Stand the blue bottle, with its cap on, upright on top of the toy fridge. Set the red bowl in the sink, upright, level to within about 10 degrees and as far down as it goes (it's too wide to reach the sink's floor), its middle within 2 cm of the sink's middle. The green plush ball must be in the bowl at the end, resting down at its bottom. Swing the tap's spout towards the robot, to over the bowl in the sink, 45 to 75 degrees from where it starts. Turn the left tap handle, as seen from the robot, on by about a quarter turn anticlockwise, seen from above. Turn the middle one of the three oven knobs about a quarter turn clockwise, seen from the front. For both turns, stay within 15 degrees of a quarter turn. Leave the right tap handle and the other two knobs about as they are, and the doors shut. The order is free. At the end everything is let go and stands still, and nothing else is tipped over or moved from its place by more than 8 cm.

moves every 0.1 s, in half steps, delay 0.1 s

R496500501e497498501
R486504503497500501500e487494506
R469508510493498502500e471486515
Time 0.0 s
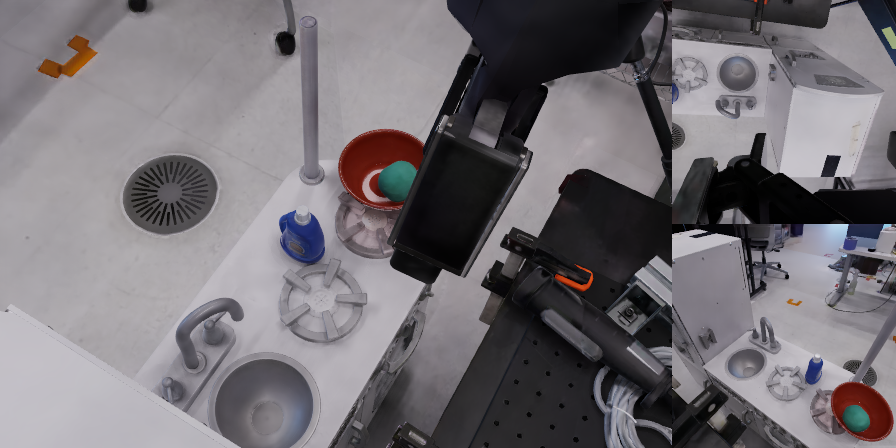C559 R512582301480597488465481408087e639523271

R447514517490498505500e451480525
R423520525485496507500e425472536
R400526536480496508500e402468547
R382538549478496507500e379466558
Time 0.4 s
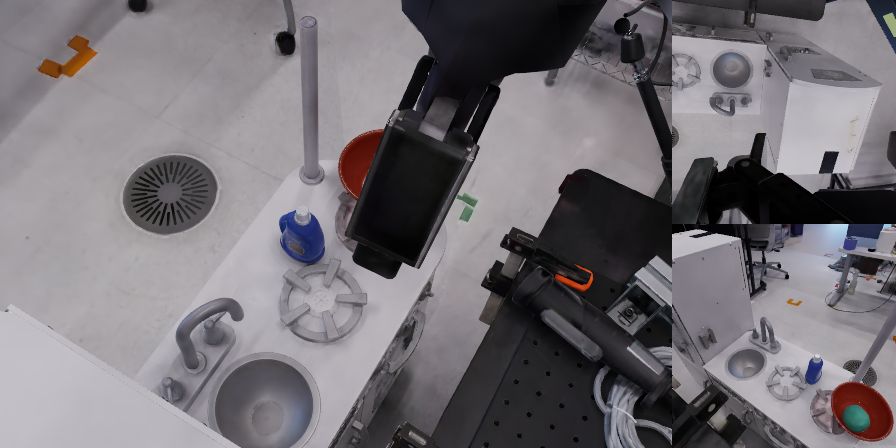C559 R505585303477596484465476410087e632520275

R367552562476496508500e358470568
R356570575478498509500e340478576
R347590591479502510500e326490581
R346612606482506508500e316506584
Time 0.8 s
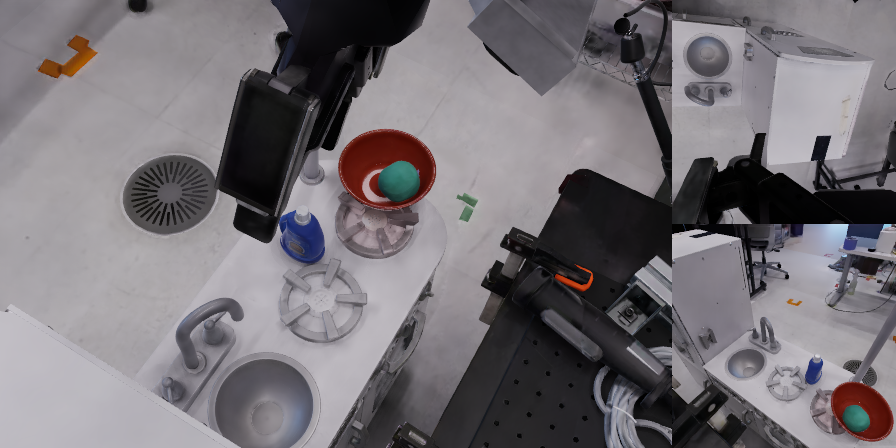C559 R488595313473593474465465413087e614517283

R348634619484508509500e308524588
R356658633488510509500e304542588
R369682648494512506500e304564588
R387704659501514504500e306584587
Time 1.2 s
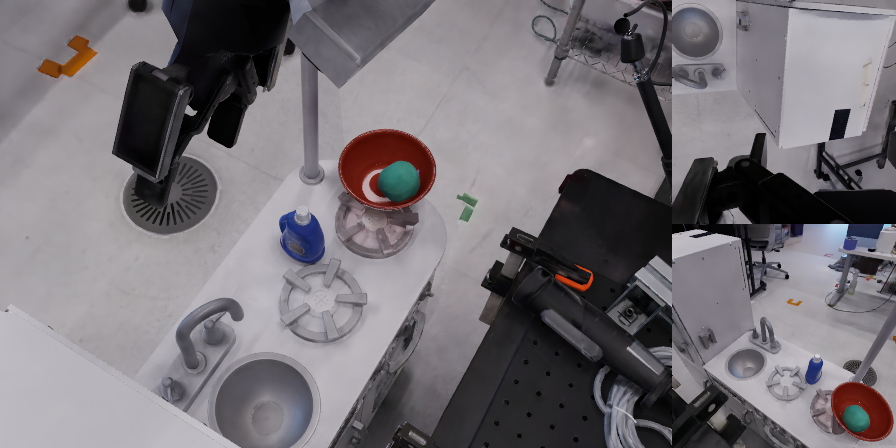C559 R470618331468590470461458418087e589521295

R416646614503508503500e358570561
R429658613506508502500e365584555
R443674622510510502500e370598553
R459708642515512499500e365620555
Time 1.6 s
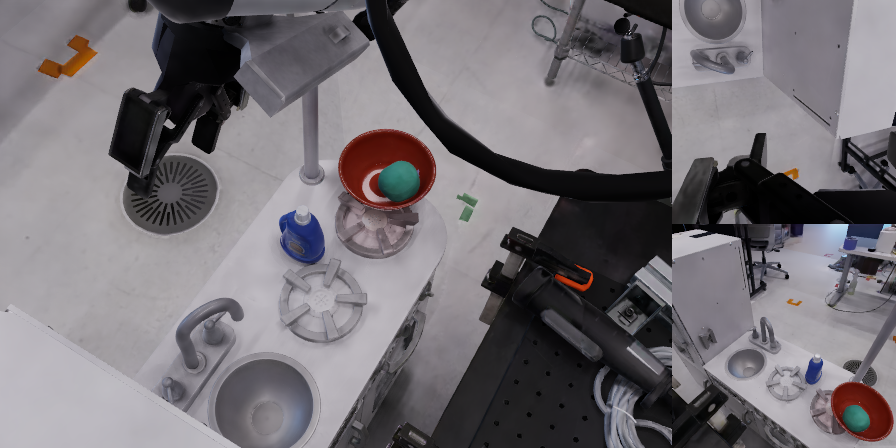C559 R461645349467590473455460420087e568532305

R484740656521510495500e362644556
R486680614517506495500e396614541
R500682611519504494500e404624535
R511680610524504494500e415630529
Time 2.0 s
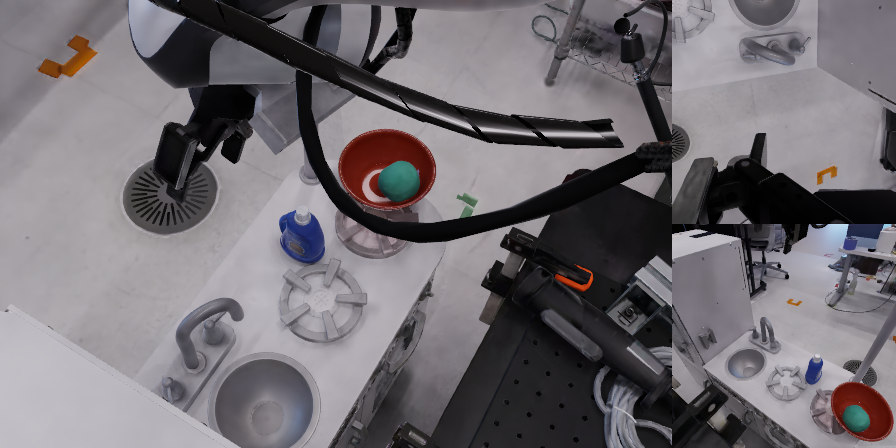C559 R463677367470594482448468421087e552549312

R533694620529504491500e419644528
R554706622530502488500e425656526
R565702613530498488500e435660521
R567684603528496487500e448654515
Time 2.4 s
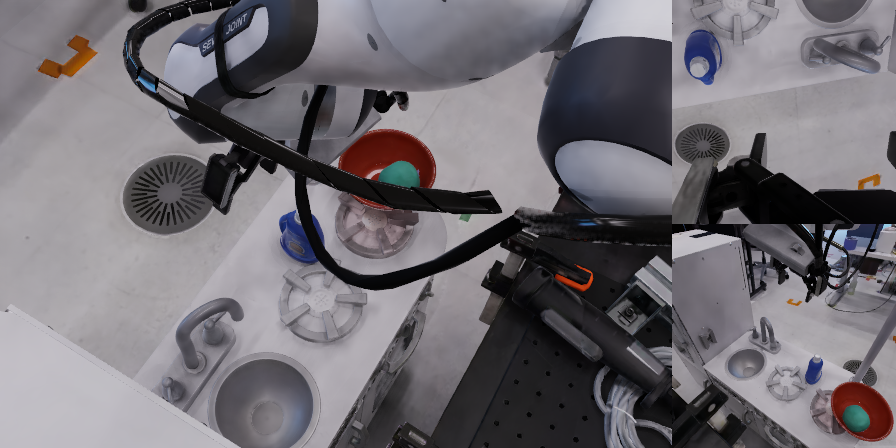C559 R474707383476597494444481419087e543567317

R563658589528494487500e461642509
R555630577526494488500e471624504
R542602564522494491500e479604499
R530574551519494494500e486580497
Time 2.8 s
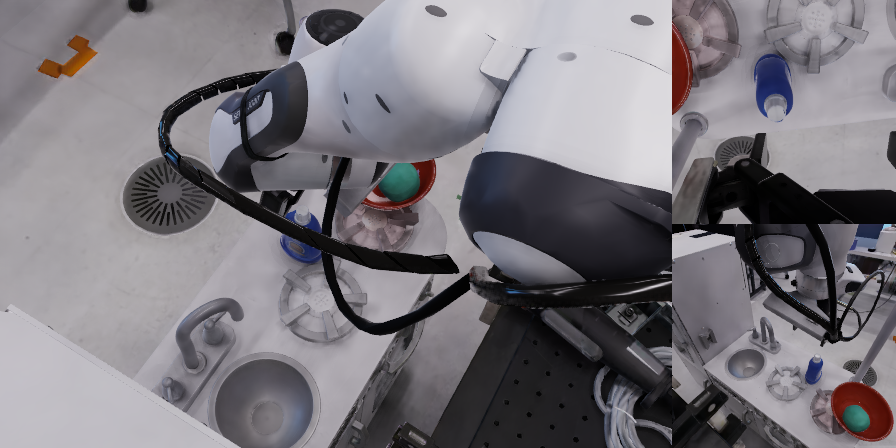C559 R487729393484599504444494417087e538584319

R513546539514494497500e491556497
R499520527511494500500e493534495
R491504520508496503500
R488496517508496503500
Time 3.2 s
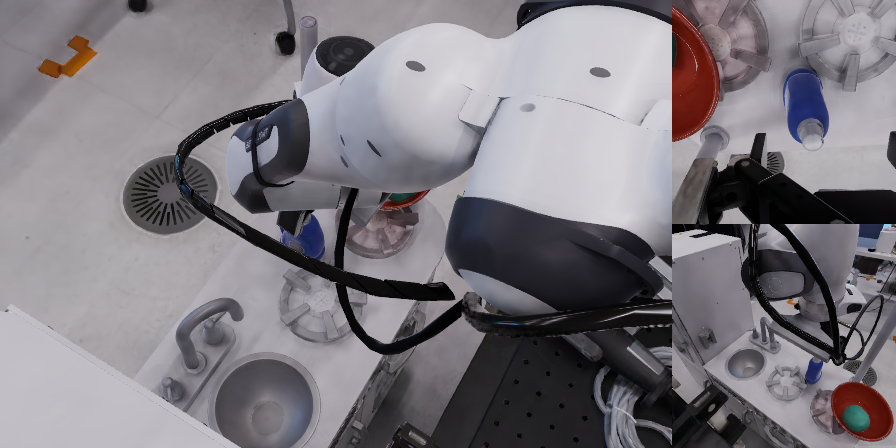C559 R490736396486599507445499416087e537592319

R489494513506498502500
R491496512
R492496510
R495498509
